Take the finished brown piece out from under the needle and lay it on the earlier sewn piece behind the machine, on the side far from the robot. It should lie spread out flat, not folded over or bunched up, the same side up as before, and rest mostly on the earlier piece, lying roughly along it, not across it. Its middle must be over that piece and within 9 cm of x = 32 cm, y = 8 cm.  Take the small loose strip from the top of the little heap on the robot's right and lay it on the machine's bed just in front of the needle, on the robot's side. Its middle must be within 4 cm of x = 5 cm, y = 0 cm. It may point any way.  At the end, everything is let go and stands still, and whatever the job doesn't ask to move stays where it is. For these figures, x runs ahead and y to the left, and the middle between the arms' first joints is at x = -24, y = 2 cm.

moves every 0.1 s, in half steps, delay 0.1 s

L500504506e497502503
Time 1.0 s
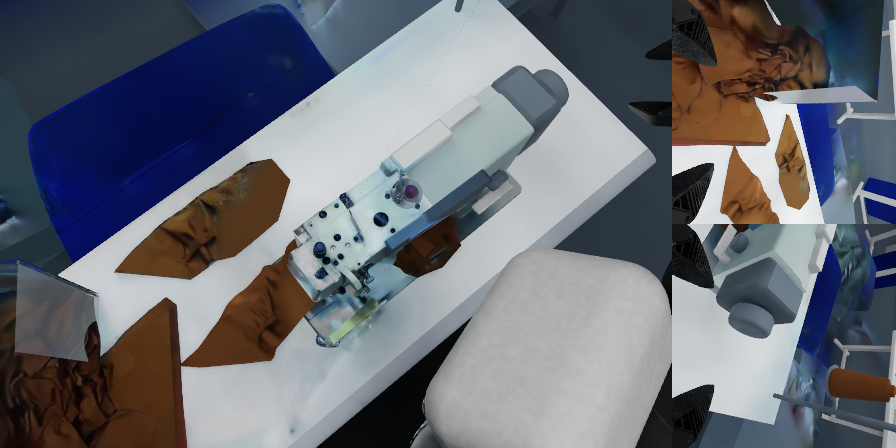C574 R613712372425558533541501591093e634692272 L421711218479559578596498527093e514691153

L501512520501504499500e492508509
L503524541501508496500e481516518
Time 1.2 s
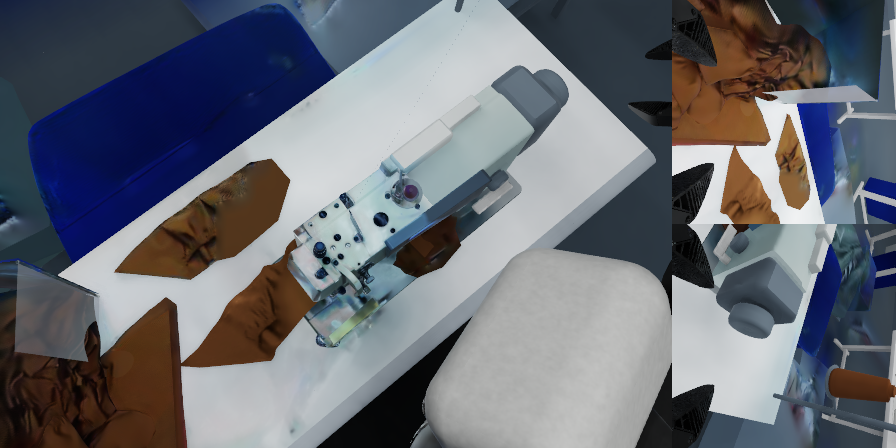C574 R613712372425558533541501591093e634692272 L421712219480559578596498526093e514691154

L508536566504514493500e472522528
L514544588504520493500e464528537
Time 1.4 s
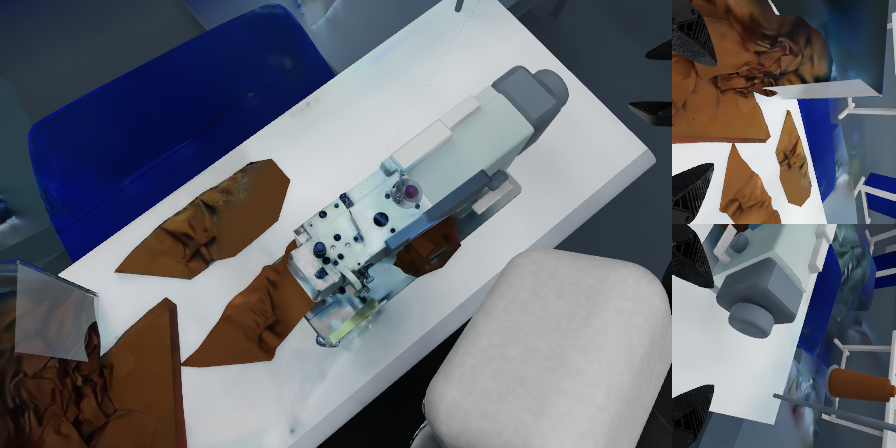C574 R613712372425558533541501591093e634692272 L421715224483559579597496523093e512693156

L521550605502524491500e458530546
L530552622501528493500e452530553
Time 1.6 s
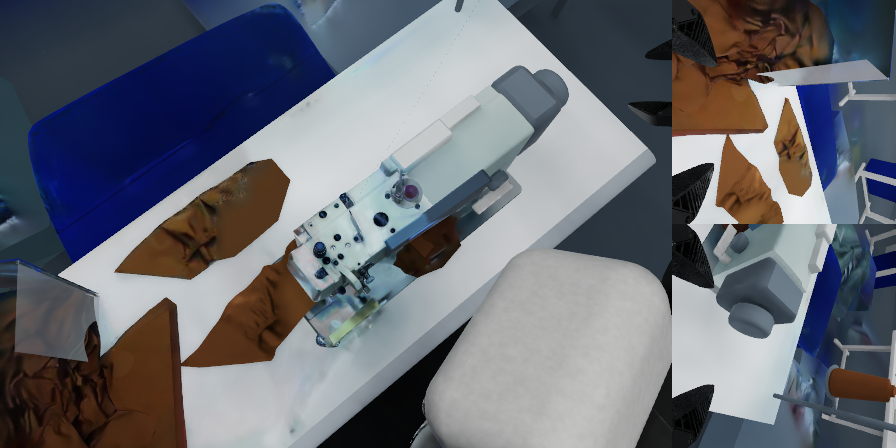C574 R613712372425558533541501591093e634692272 L422720232490559580598494516093e508696160

L539554633497534494500e448528558
L552554639494538495500e444526562
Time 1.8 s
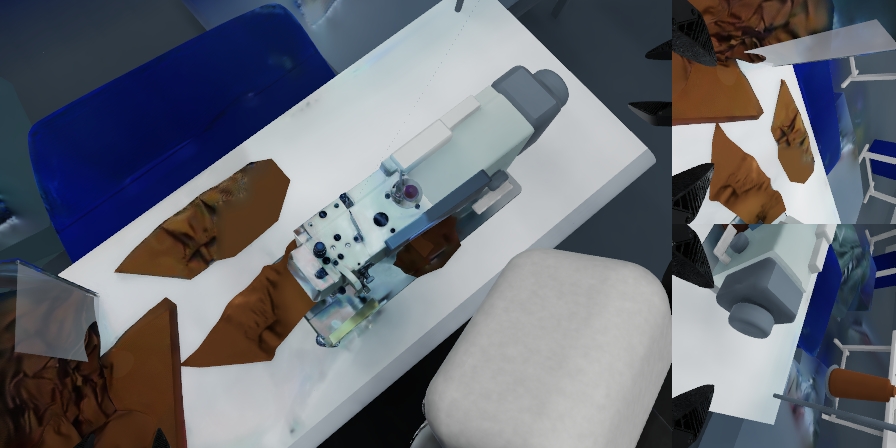C574 R613712372425558533541501591093e634692272 L425726244500560580599492507093e504699165

L559550640491542498500e442522567
L566548633487544502500e443516569
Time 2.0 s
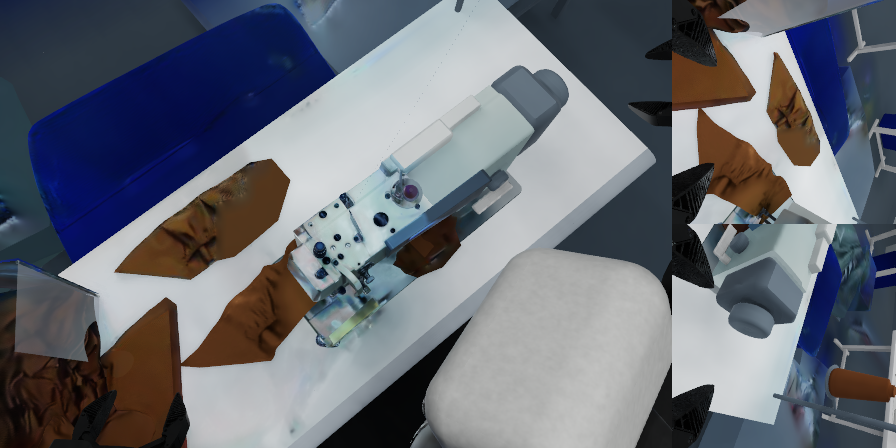C574 R613712372425558533541501591093e634692272 L431732258511562578599490493093e498701171

L568544624485544508500e444510568
L571542610482546511500e445506566
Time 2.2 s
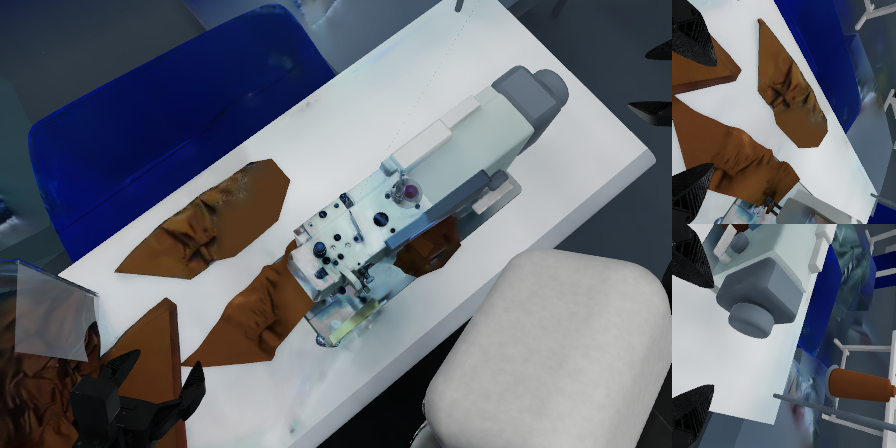C574 R613712372425558533541501591093e634692272 L437737271522567571597491479093e492703178

L565542592479544514500e448500563
L556540575478542518500e451496561
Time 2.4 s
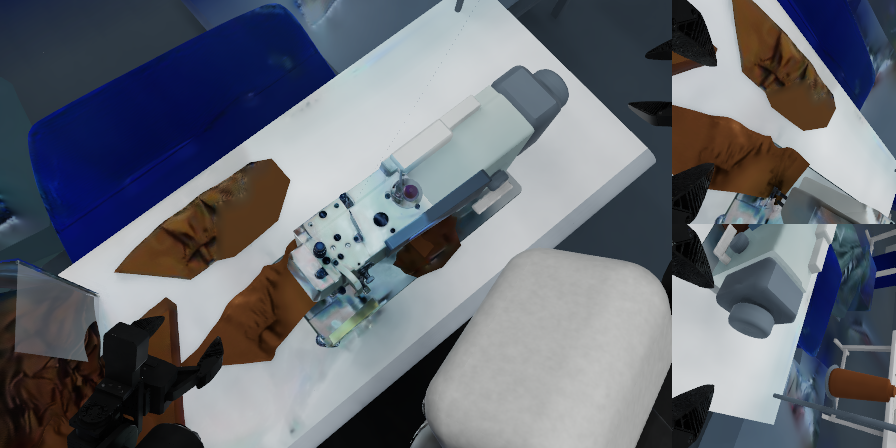C574 R613712372425558533541501591093e634692272 L443742281529573562593493464093e487703185

L548536557477540520500e456494555
L536532544478534521500e460492547
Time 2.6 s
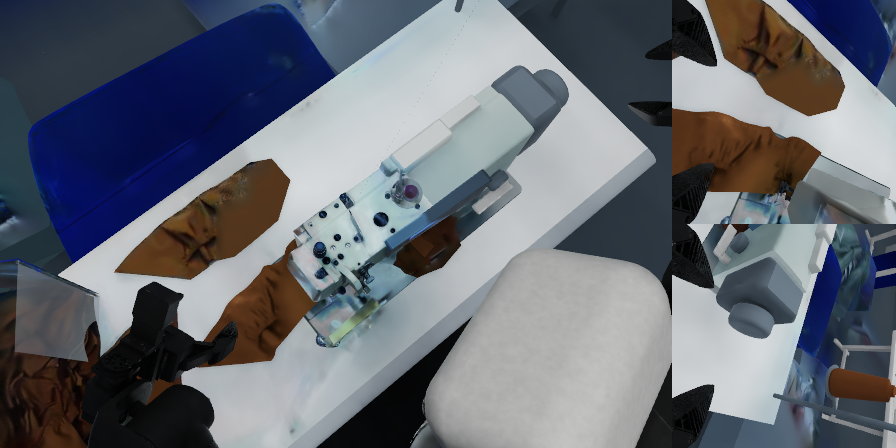C574 R613712372425558533541501591093e634692272 L448745286532578554589495455093e484703189

L526528531481528521500e467490540
L518524519482524516500e473492532
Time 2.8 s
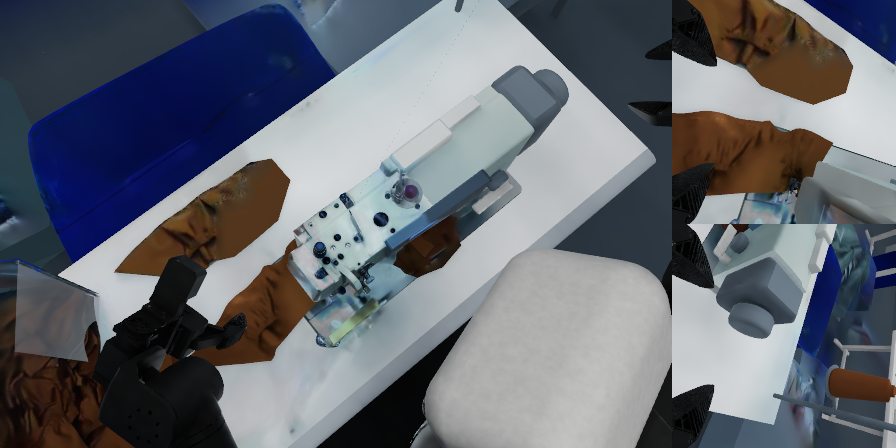C574 R613712372425558533541501591093e634692272 L452749291531585542582499443093e479702195

L509516511486518512500e480492525
L502508507493510507500e488496513
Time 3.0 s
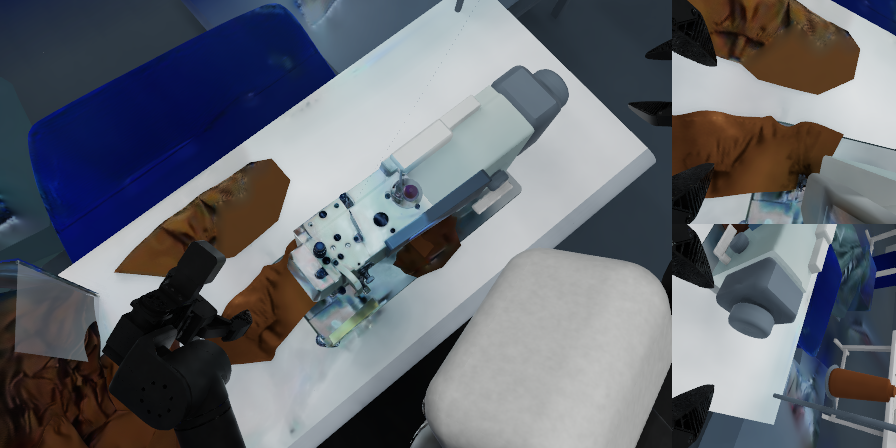C574 R613712372425558533541501591093e634692272 L453751293529589535577499437093e477701198

L500504503e494498503
hold
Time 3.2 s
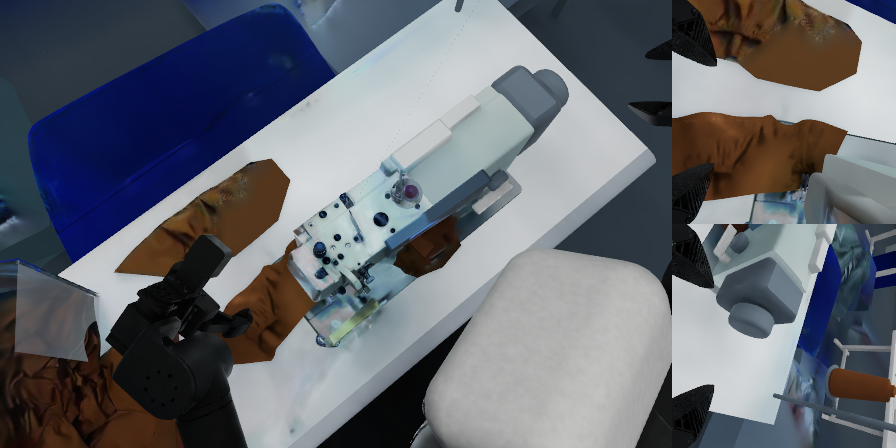C574 R613712372425558533541501591093e634692272 L454752293528590532576500435093e476701199

hold
hold
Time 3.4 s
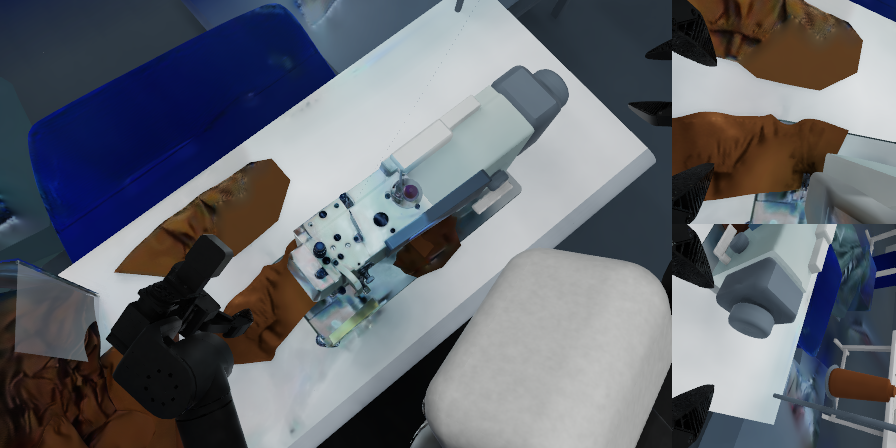C574 R613712372425558533541501591093e634692272 L454752293528590532575500434093e475701199

hold
R499502499e503498497
R494510497501500496500e507496490
R490522493504498490500e513492477
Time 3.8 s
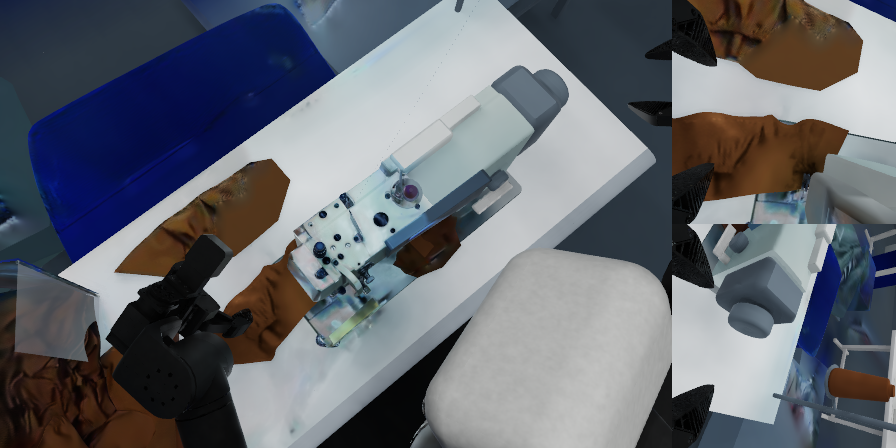C574 R613712372425558533541501591093e634692272 L454752293528590532575500434093e475701199

R481532488504496487500e521486465
R475542480504496487500e527478455
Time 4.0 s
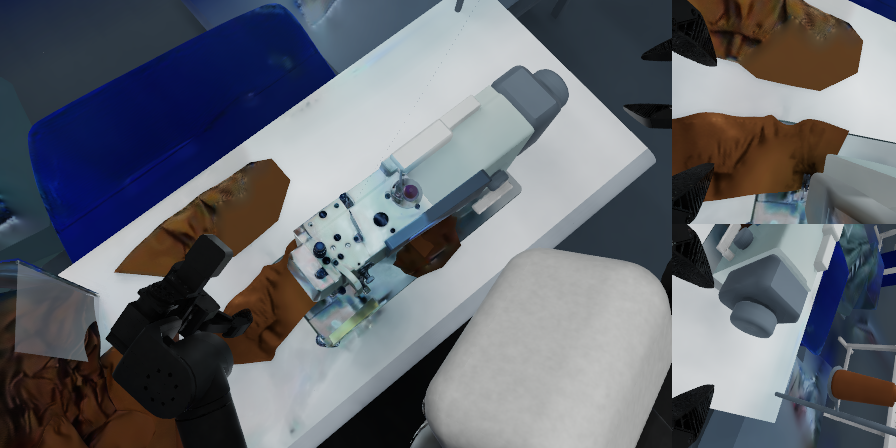C574 R612714372428560534541497591093e636690269 L453752293528590532575500434093e475701199

R467548470505496486500e533472446
R460554458504496487500e534466439
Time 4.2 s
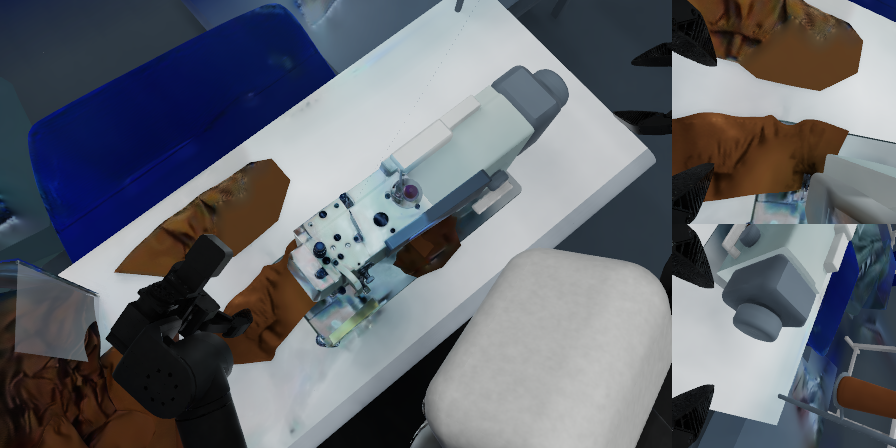C574 R609718371431563536540492591093e639688264 L453752293528590532575500434093e475701199

R451556447502494489500e536458436
R446558435501494493500e538448434
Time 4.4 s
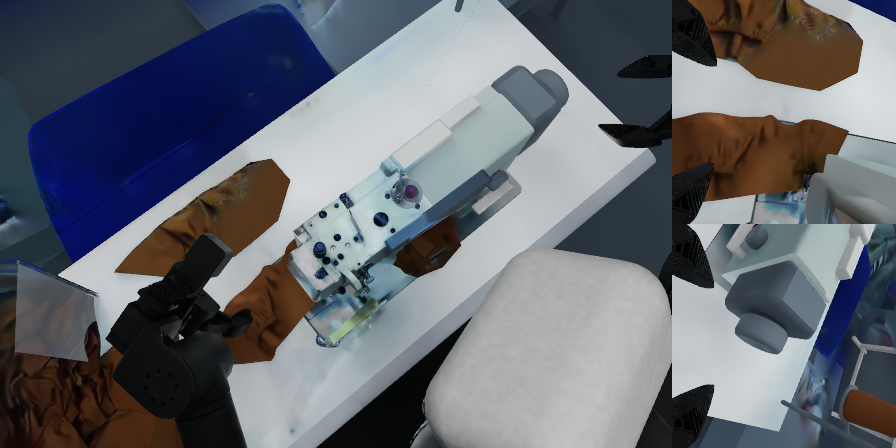C574 R606722369433564536539489591093e642686260 L453752293528590532575500434093e475701199

R442554421e536440433
R443552408497500500500e535432432
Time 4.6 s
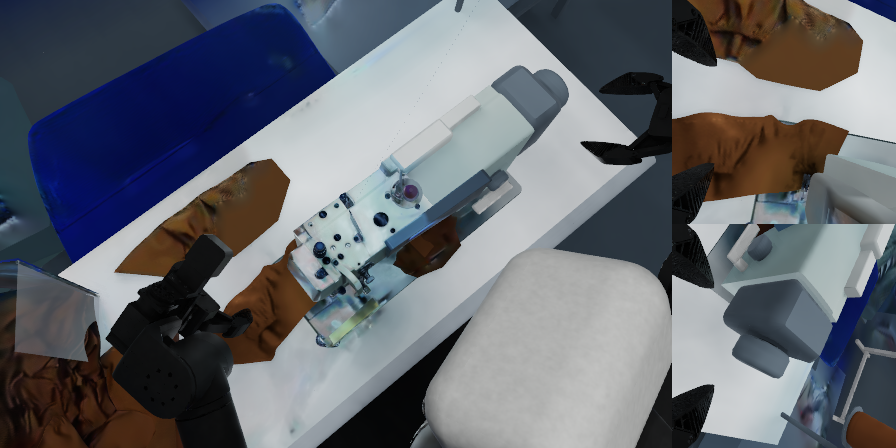C574 R599728362434565537537486592093e646679252 L453752293528590532575500434093e475701199

R444542401497504503500e531426433
R448536396493508507500e528422439
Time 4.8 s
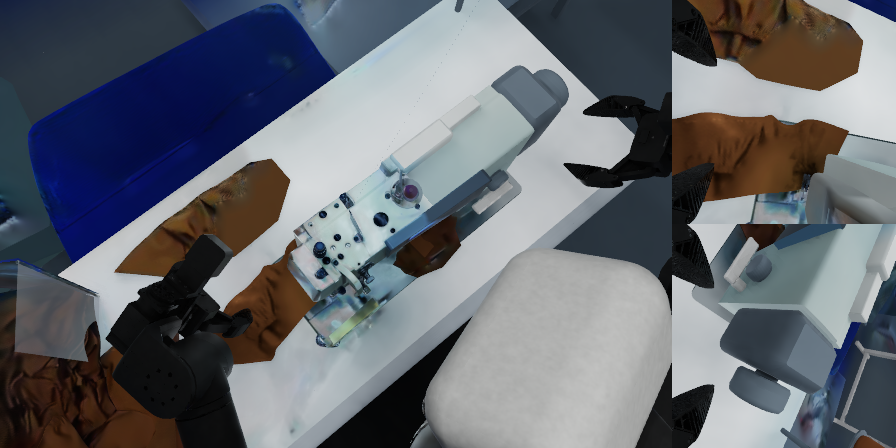C574 R593732354434565538538486591093e650672245 L453752293528590532575500434093e475701199

R455526397490510508500e524420446
R465518401489514506500e519420452
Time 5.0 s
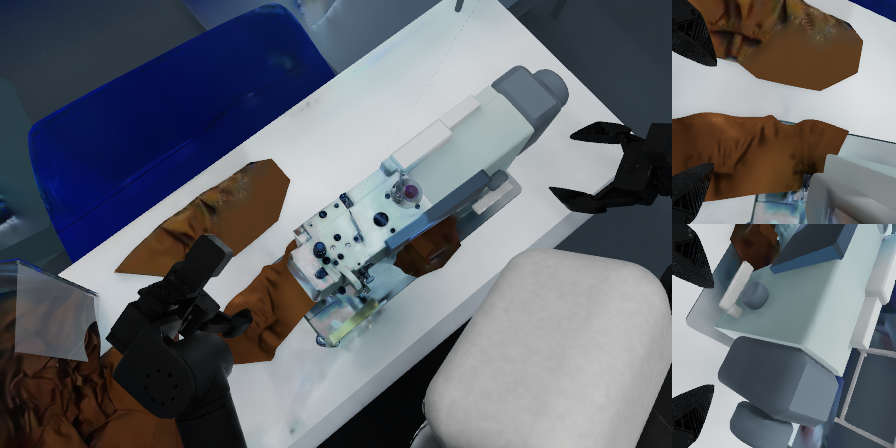C574 R588735344433563540542488590093e652665240 L453752293528590532575500434093e475701199

R471510409489518509500e515422460
R480506417488518508500e511428467
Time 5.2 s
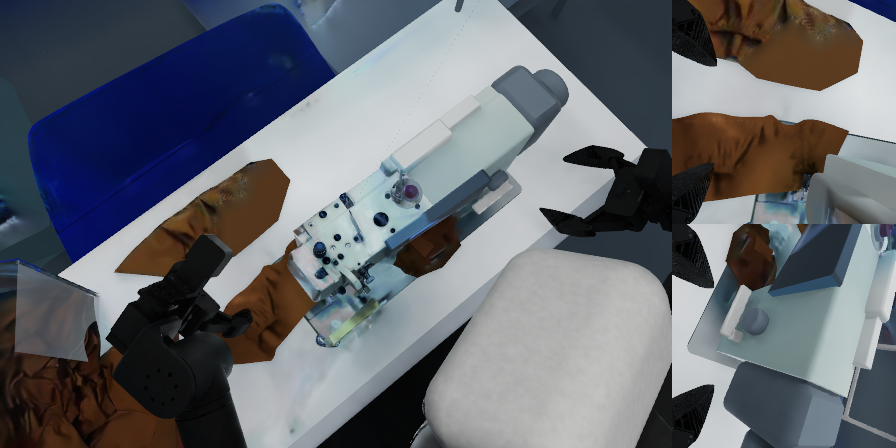C574 R584736336434562542548492587093e654657235 L453752293528590532575500434093e475701199

R488504430487518505500e507436474
R492500447490516505500e505448480
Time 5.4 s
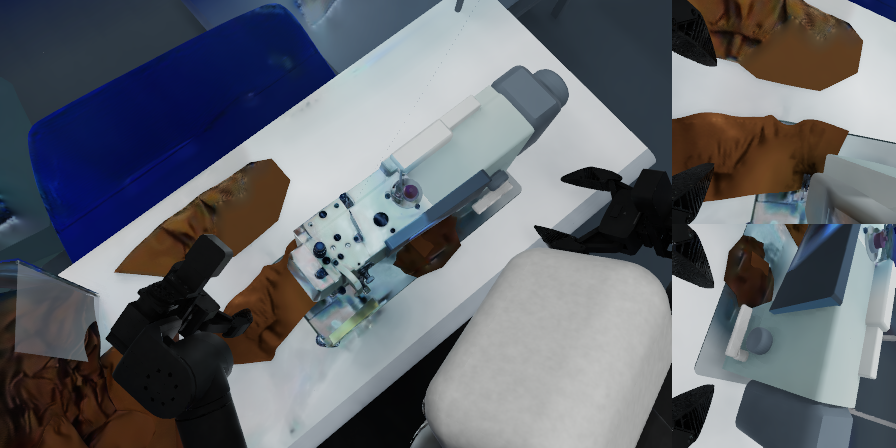C574 R582736328436563544554496584093e655650232 L453752293528590532575500434093e475701199

R497500459492512503500e502460486
R502500474496508502500e501476490
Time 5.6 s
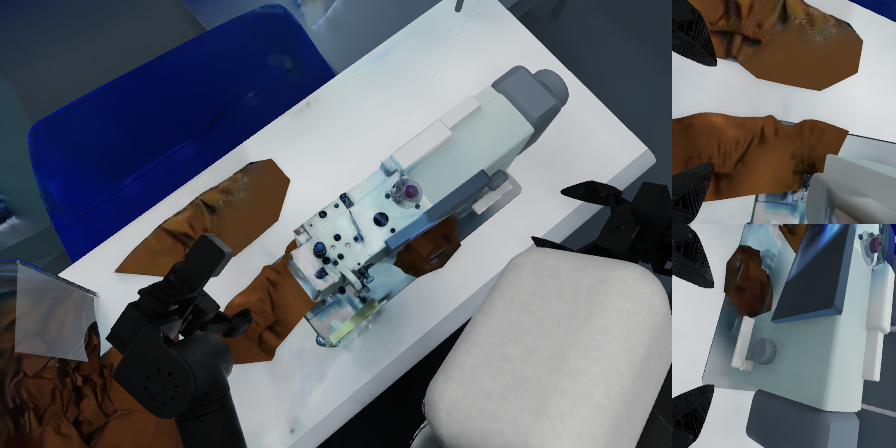C574 R582736324437563546558499581093e656645230 L453752293528590532575500434093e475701199

R499498489e500488494
R501502496
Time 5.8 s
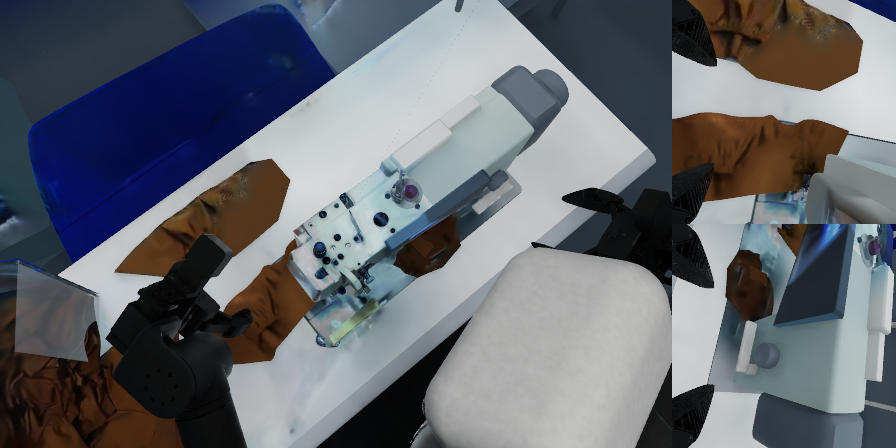C574 R582736322438563546560500580093e656643230 L453752293528590532575500434093e475701199

hold
hold
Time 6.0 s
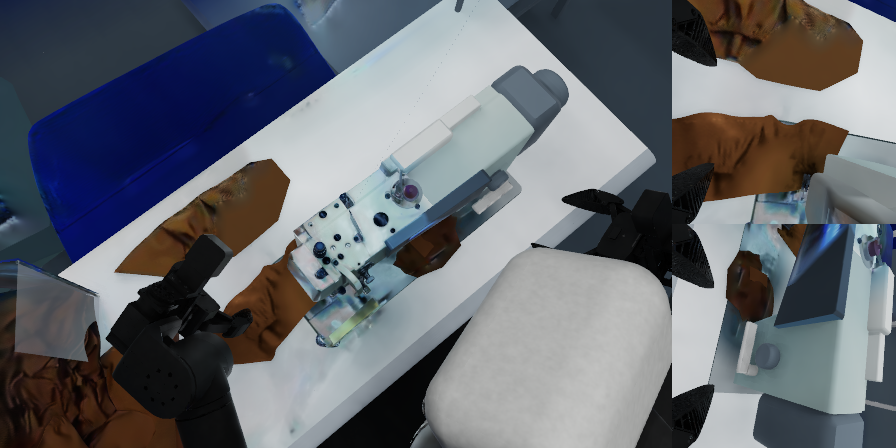C574 R581736322438563546560501580093e656643230 L453752293528590532575500434093e475701199

hold
R493508499499502499500e499506501
R473526497497508500500e494528503
R439542493497512503500e487558505
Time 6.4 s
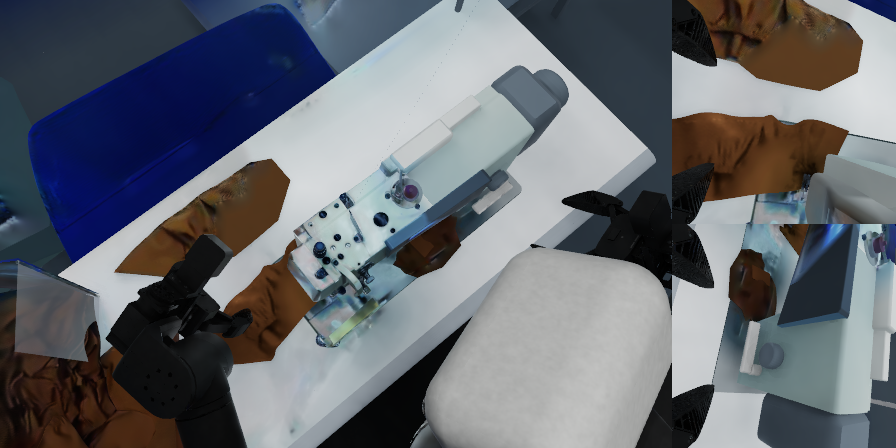C574 R581738321439564547562501579093e655645230 L453752293528590532575500434093e475701199

R406554485494514503500e478580510
R381554476494514503500e470594516
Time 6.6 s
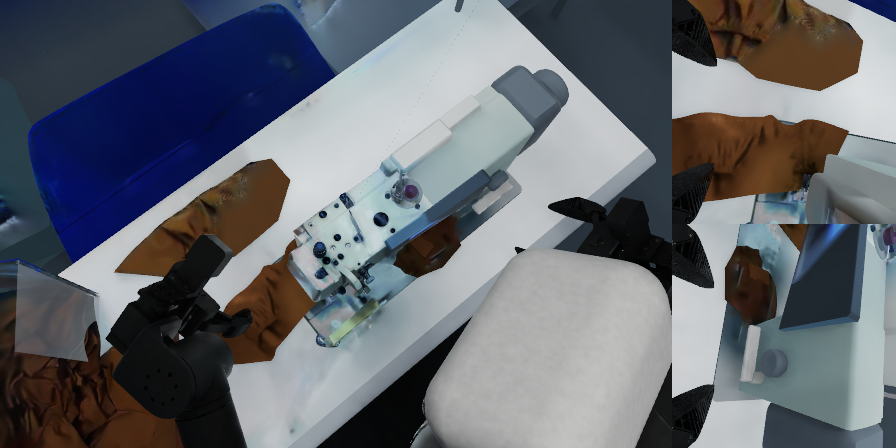C574 R575744320442565550566501575093e654651230 L453752293528590532575500434093e475701199

R364540471497510503500e464596522
R364526466499504501500e463590526
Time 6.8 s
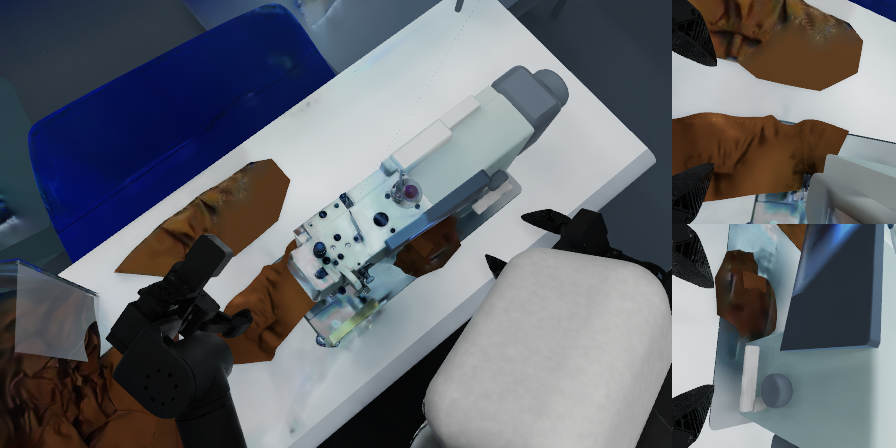C574 R564750318446566552570502571093e651660232 L453752293528590532575500434093e475701199

R377508469500500500500e463578526
R401498475503498500500e469560523
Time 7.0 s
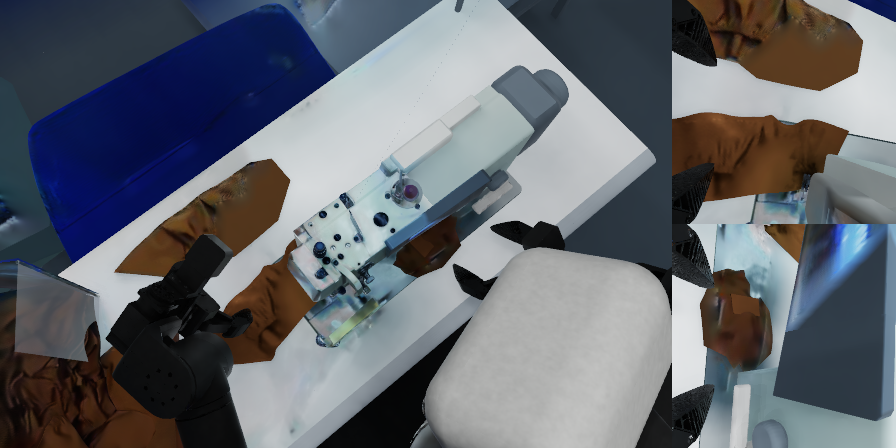C574 R555752315447567552572502570093e648667233 L453752293528590532575500434093e475701199

R436492485e480536517
R471496493e492516509
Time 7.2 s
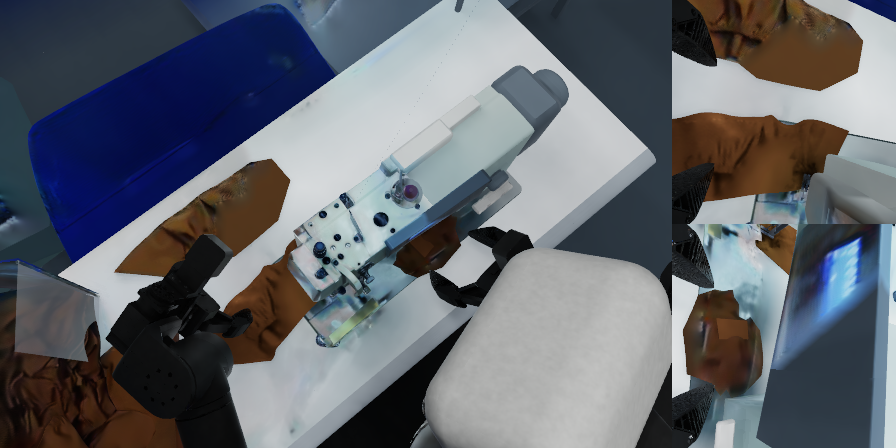C574 R543752312448567553571501570093e644673236 L453752293528590532575500434093e475701199

R494500500
hold
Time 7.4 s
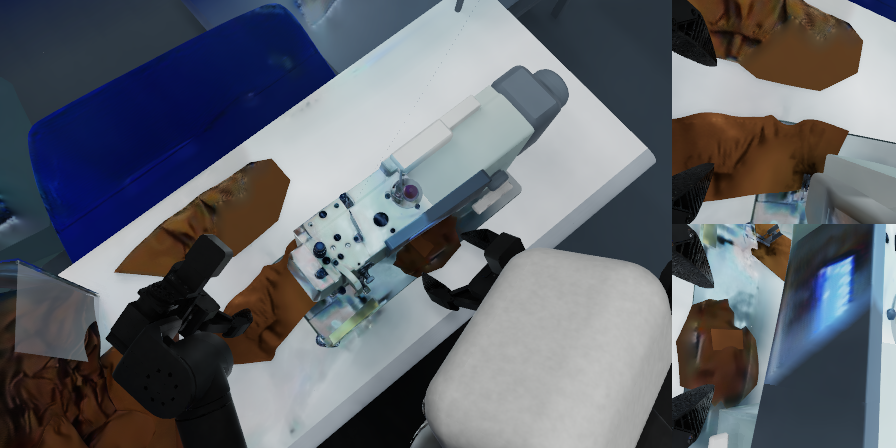C574 R541752312447566553571501570093e643675236 L453752293528590532575500434093e475701199

hold
hold
R496506507501500499460 L506510503500500500460
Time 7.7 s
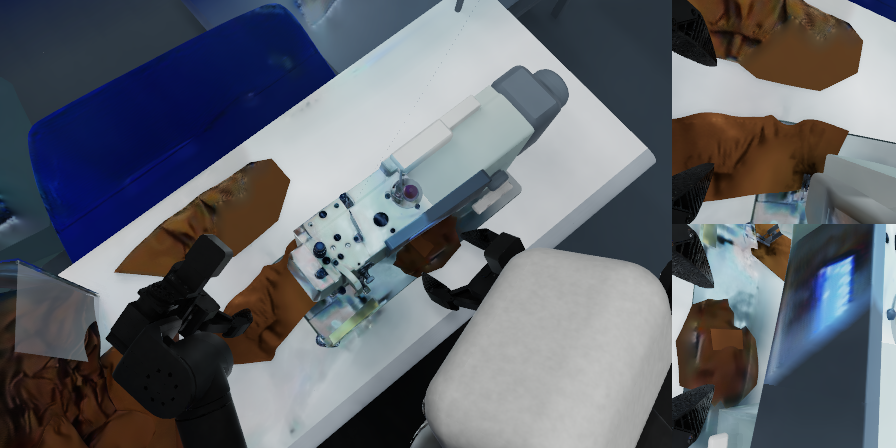C574 R541752312447566553571501570093e643675236 L453752293528590532575500434093e475701199

R492514512501498499460 L510520504500500500460
R488516513500496500460 L517526505500502500460
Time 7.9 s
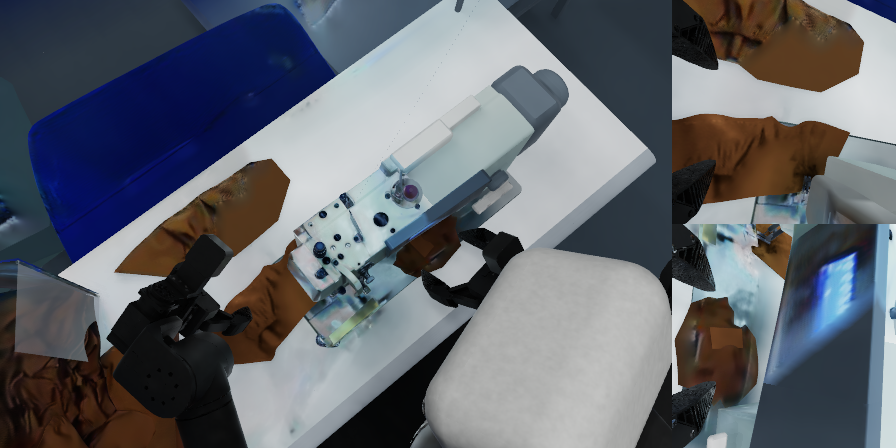C574 R541753313447566553571500570079e643676237 L453753294528591532576500435078e476701199

R486518512500494500478e505518537 L520528505499502499475e485494489
R488516513500496500492e505516539 L520528505499502499489e480492490
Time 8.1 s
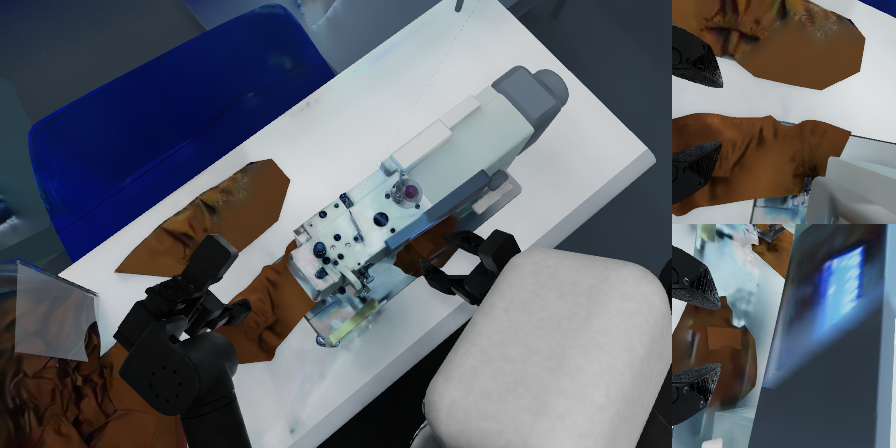C574 R540755314447567552570500572053e642678239 L455756295528590532575500434052e476701199

R488516513500496500500 L510526501499502501495
R488516513 L514526502
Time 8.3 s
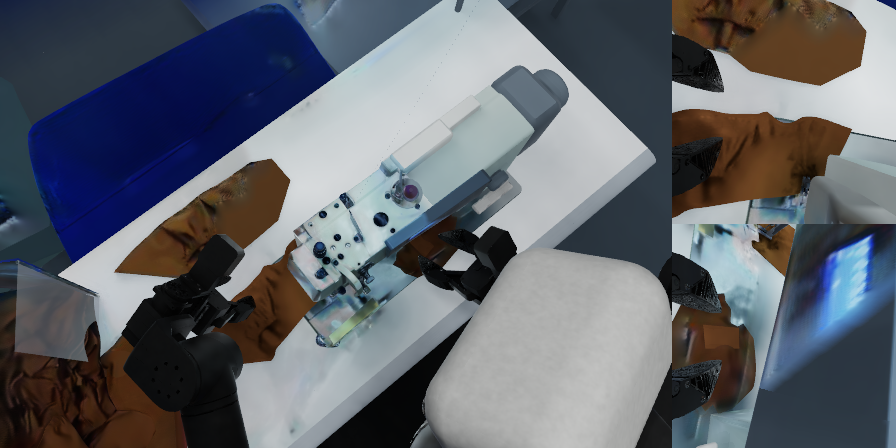C574 R539757315446567551569500572048e643679243 L456759295528591532575500434045e474700198

R491512510500496500500 L514520502
R492514506 L513522501
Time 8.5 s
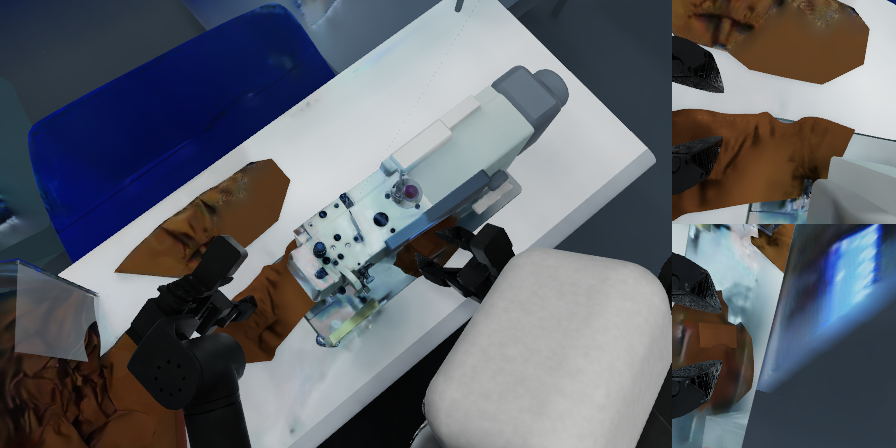C574 R538758317446567551568500573048e642681245 L457761296528591532575500434044e474700198

R494518503 L507522501e493498496
R494518500 L507522498e491496498
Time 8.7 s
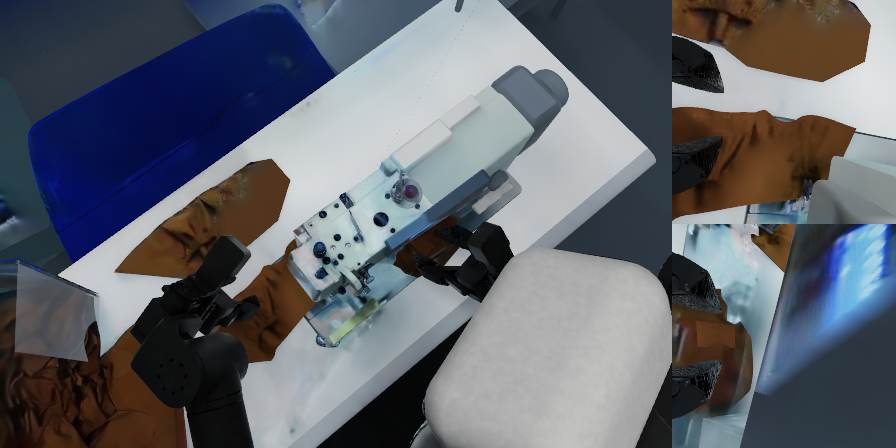C574 R537759317445567551568500574048e642681245 L458762296528591532575501434044e475700199

R496514499 L501518499
R496512499e502504513 L501514501
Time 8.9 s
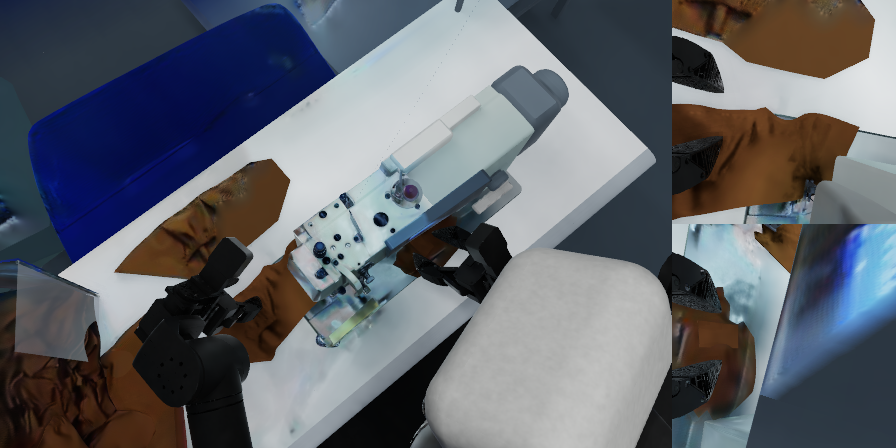C574 R537761317445567550567499574048e641682246 L458764296528590532575500434044e474700198

R496508499499500501460e505502513 L503506500500500500460
R499502499500500500460 L504500501500500500460
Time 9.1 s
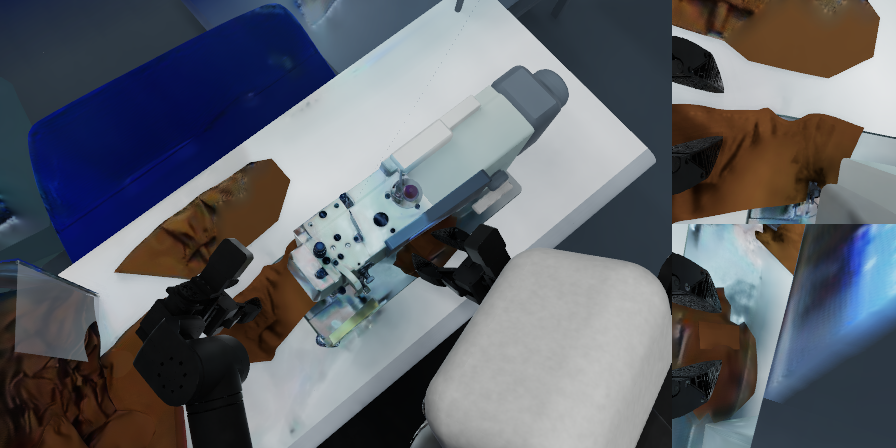C574 R537763317445567550568500574048e641683247 L458766296528591532575500434044e474700198

R499500499500500500462 L503502500500500500466
R500502497500500500475 L501502499500500500486
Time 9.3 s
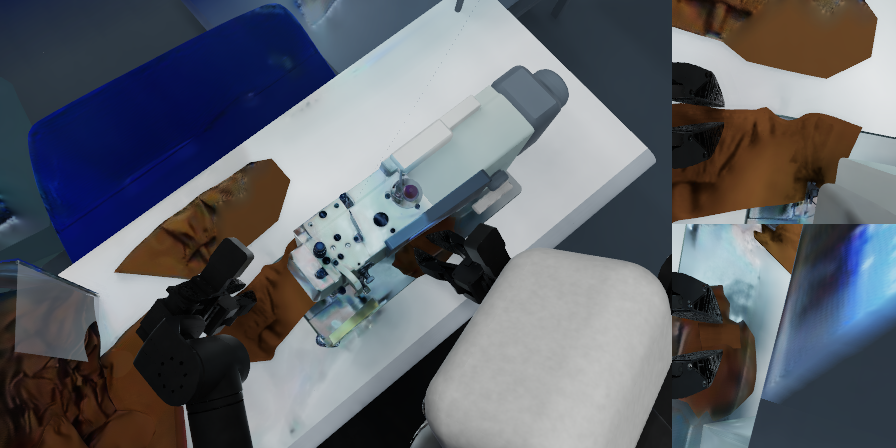C574 R537762318445566551568500574026e641683248 L458766296528590532575500434011e474700198

R501502499500500500475 L501502499500500500492
R501502499499500499475 L501502499500500500492
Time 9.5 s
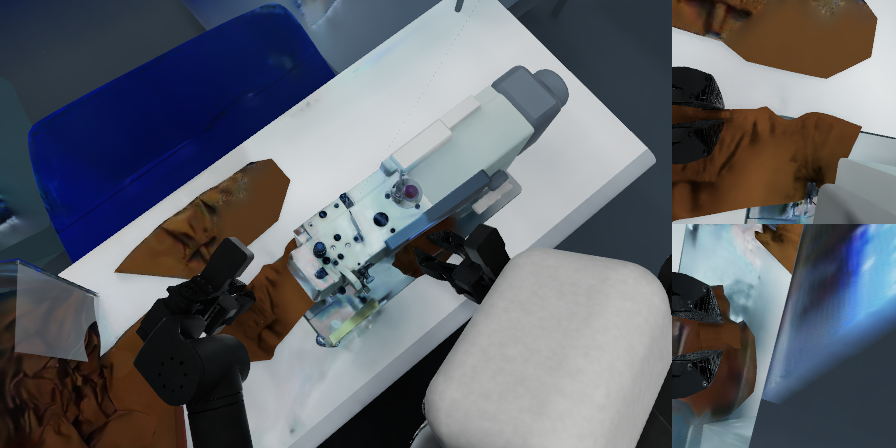C574 R537763318445566551568500574026e641683248 L458766296528590532575500434009e474700198

L501502499500500500492
R501494496 L501490499
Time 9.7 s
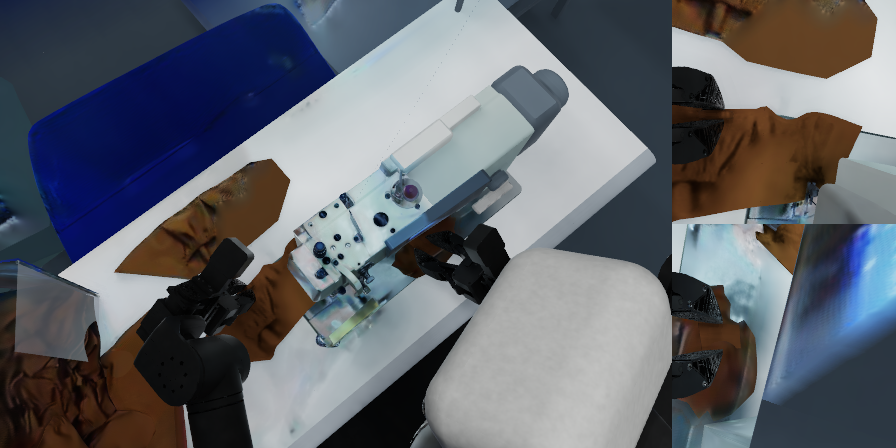C574 R537763317445567550568500574026e641683248 L458766296528590532575500434009e474700198

R501486493 L501478499
R501482493 L500468500
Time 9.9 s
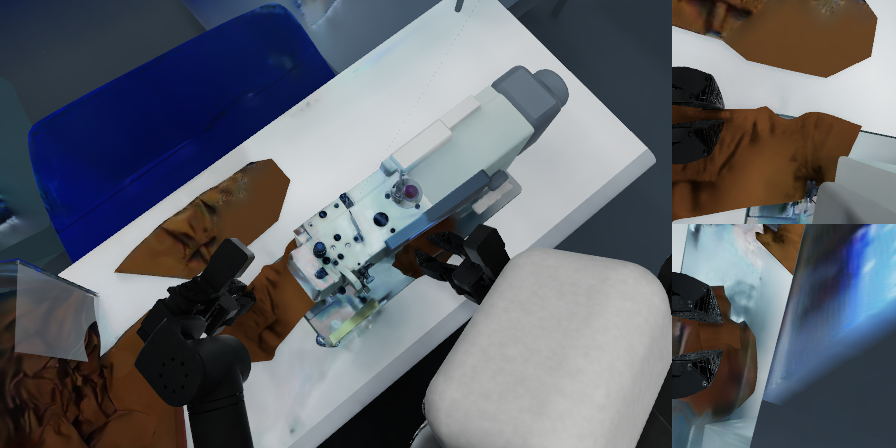C574 R537762317445567550568500574026e641683248 L459766296528591532575500434009e474700198

R500480494 L499468501
R501480496 L497468503
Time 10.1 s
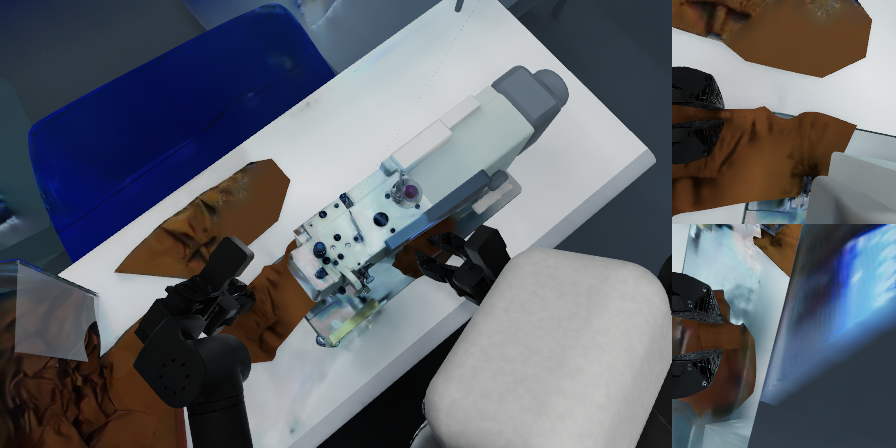C574 R537760316445567550568500574026e642682247 L459762295528591532575500434009e474700198

R500486497 L497476503e482492499
R501494499 L497486503e483492501
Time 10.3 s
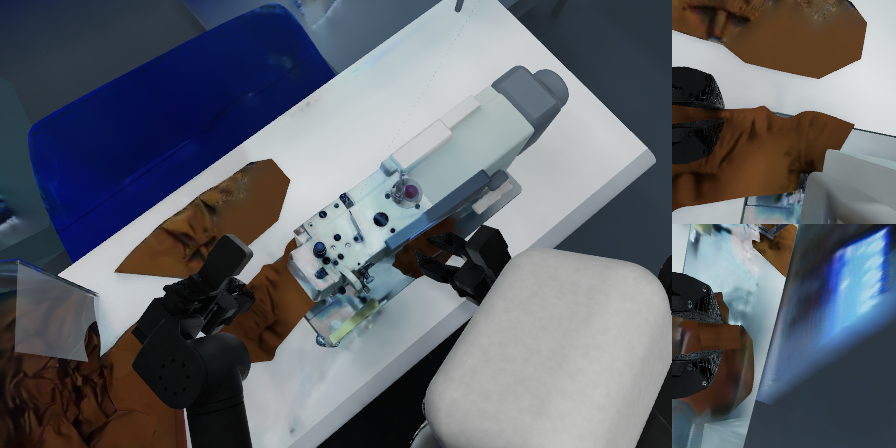C574 R537759316445567550568500574026e642681247 L459760295528590532575500434009e473700198

L497494503
L499496504
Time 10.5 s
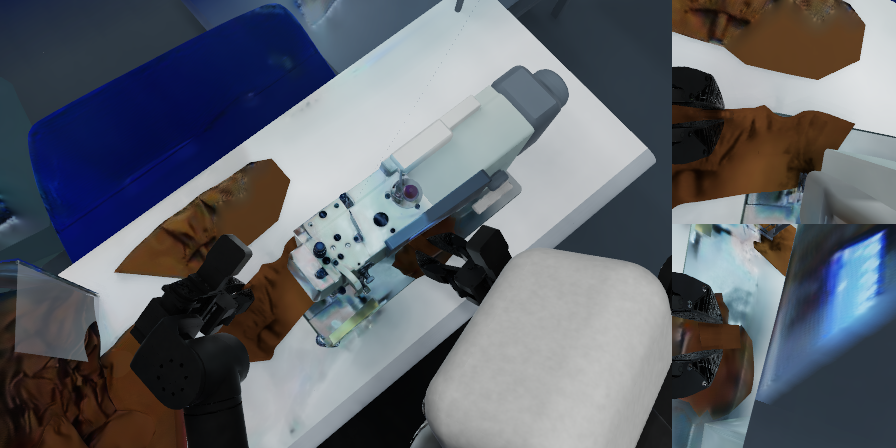C574 R537759315445567550568500574026e643681246 L459759295528591532575500434009e471699197

L499496504
L499496504
L499496501
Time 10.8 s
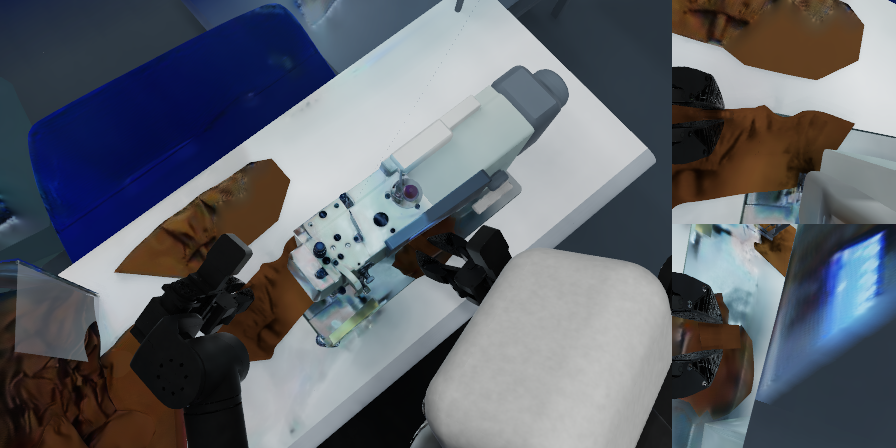C574 R537758315445567550568500574026e643681246 L459759296528591532575500434009e471699197

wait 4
R493500493500496500490 L496500513501502501492
R488500486500494500490 L494500524503502503492
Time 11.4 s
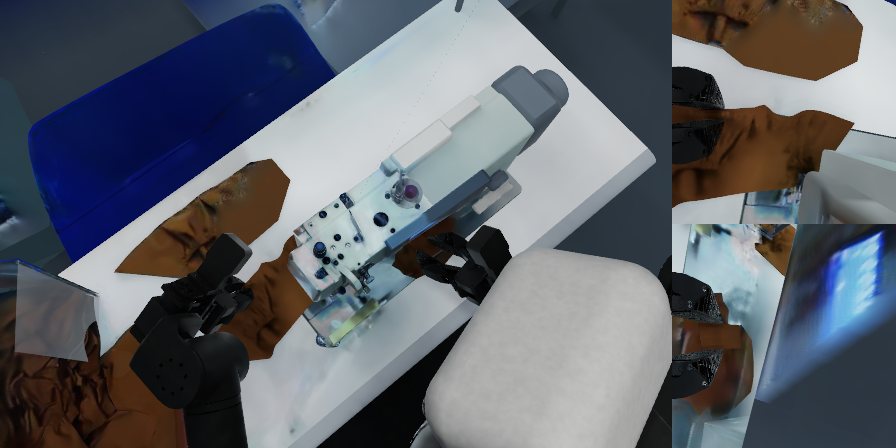C574 R537758315445567550567500574026e643681247 L458758296528591532575501433009e471699198

R481498483501492501490 L496500531504502504492
R481498483500490503490 L497502530504504504492
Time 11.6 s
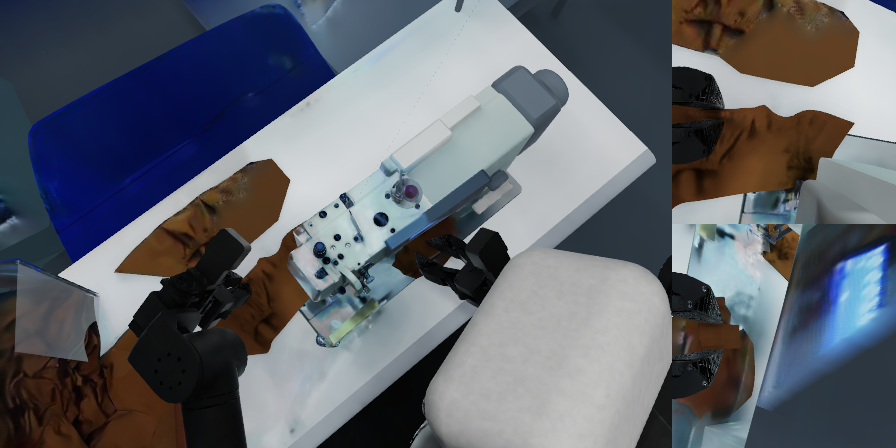C574 R536758314444567549566499575026e643681247 L458758299527590533574502433009e471699199

R481500483499490501490 L496502529503504506492
R484500485500494500490 L496502526
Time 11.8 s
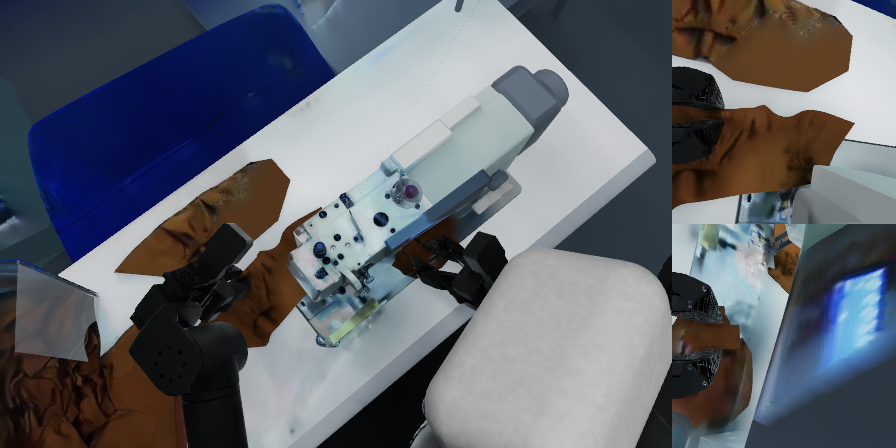C574 R534758312443567548564500577026e643681248 L457758301526590534573504432009e471698201

R479498484501492501490 L497500527504504504492
R481498483500490500490 L493500529506504505492
